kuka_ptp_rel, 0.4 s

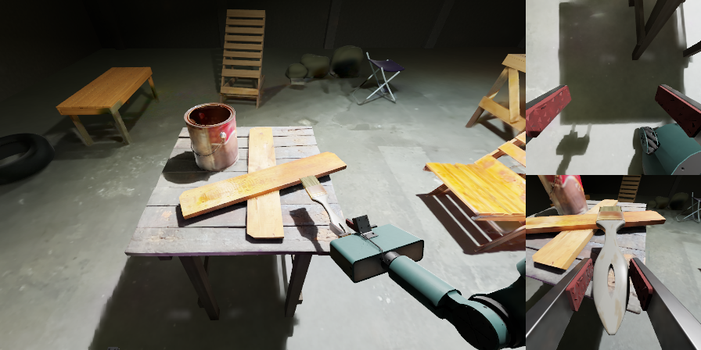R joints 46 91 95 116 -12 -70 -6, 660 -194 103, 85 27 -46, 29 -96 -1, 35. L joints -84 -89 105 -104 19 46 -21, 467 410 -307, 44 1 -90, -2 -100 -2, 86. Base. Camera 346 -2 553, 74 -1 -67, 0 -100 0

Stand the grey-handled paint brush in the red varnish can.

R: PTP_REL {A1 0.10, A2 -0.34, A3 3.84, A4 -2.55, A5 5.43, A6 0.65, A7 4.57}
R: GRIP(0.0)
